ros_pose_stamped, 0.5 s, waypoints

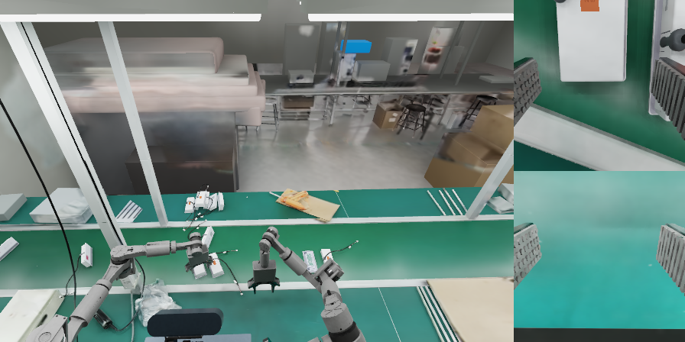R 384 -191 98, 1 0 -100, 5 -100 0, 73. L 540 130 52, 19 9 -98, 39 -92 0, 70. Camera -276 -141 1229, 82 -2 -57, -3 -100 0
right_pose: {position: {x: 0.3840, y: -0.1915, z: 0.0982}, orientation: {x: 1.000, y: 0.027, z: 0.004, w: 0.000}}
right_gripper: {position: 0.0732}
left_pose: {position: {x: 0.5399, y: 0.1303, z: 0.0515}, orientation: {x: -0.975, y: -0.198, z: -0.103, w: 0.023}}
left_gripper: {position: 0.0705}

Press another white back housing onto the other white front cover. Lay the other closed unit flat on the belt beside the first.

right_gripper: {position: 0.0743}
left_pose: {position: {x: 0.5349, y: 0.1017, z: 0.0729}, orientation: {x: -0.975, y: -0.195, z: -0.105, w: 0.017}}
left_gripper: {position: 0.0715}
